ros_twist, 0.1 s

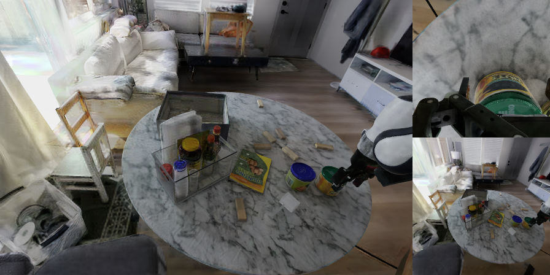R 391 -191 59, -1 -1 -100, 43 90 -1, 88. Camera 396 480 596, 56 -53 -63, -64 -77 7

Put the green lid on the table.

twist: {linear: {x: -0.003, y: 0.000, z: -0.005}, angular: {x: 0.00, y: 0.00, z: 0.00}}
gripper: {position: 0.088}
